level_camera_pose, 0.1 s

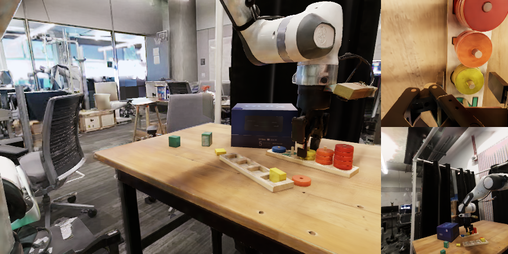R 296 196 581, -1 100 -1, -79 -2 -61, 57. Camera 224, -1 21 98, 100 3 0
R574549395499600499421498439057

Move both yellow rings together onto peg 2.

R573549395500600500421500439057
